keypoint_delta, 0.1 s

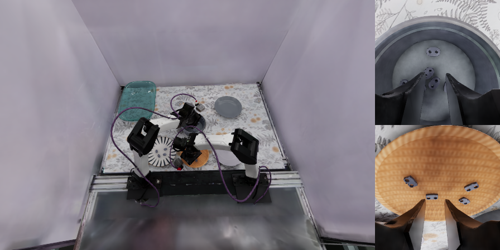R 25 910 332, -2 100 1, -70 -3 71, 27. L 31 889 545, 52 72 46, 69 -3 -72, 29. Camera 941, -2 86 51, 100 2 0

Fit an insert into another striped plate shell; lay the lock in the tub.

R499501498496499503503500498 L491453485482509514479512497
